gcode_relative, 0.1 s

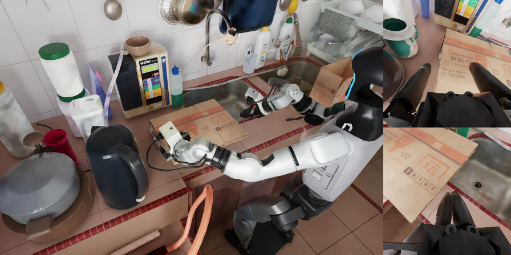R 352 39 106, 66 34 -68, 46 -89 1, 0. L 382 361 121, 81 -18 -56, -4 -97 26, 76. Camera -125 648 747, 58 -43 -69, -59 -81 0

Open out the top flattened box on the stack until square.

T1 G91 G1 X6.1 Y0.4 Z-5.6 A-0.1 B-0.1 C1.4 S0.0
T2 G91 G1 X8.7 Y-5.1 Z1.7 A-0.2 B-0.2 C-1.3 S76.4
